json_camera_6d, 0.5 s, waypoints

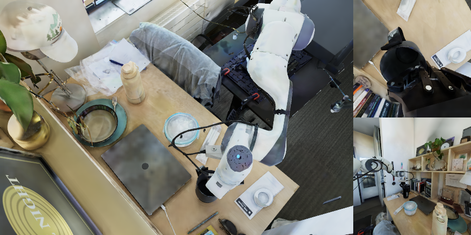R 176 257 1038, 2 43 90, 100 0 -2, 7. Camera 1219, -1 -45 -89
{"arm": {"position": [0.176, 0.257, 1.038], "rotation": [0.012, -0.902, 0.431, 1.000, 0.003, -0.020], "gripper": 0.007}}

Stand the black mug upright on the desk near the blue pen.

{"arm": {"position": [0.176, 0.274, 1.048], "rotation": [-0.012, -0.892, 0.452, 1.000, -0.019, -0.011], "gripper": 0.000}}
